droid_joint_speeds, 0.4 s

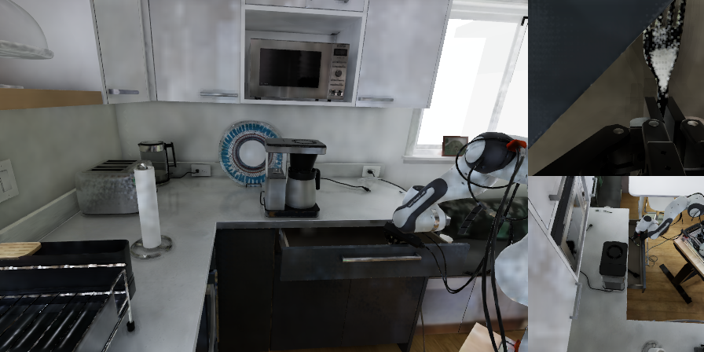R joints -60 49 15 -103 -22 167 47, 514 -487 66, 25 -15 -96, 95 22 22, 7. Camera 62 627 716, 76 -58 -30, -60 -80 3

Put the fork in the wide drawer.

[-0.01, 0.01, 0.01, 0.01, 0.00, -0.02, -0.02, 0.97]
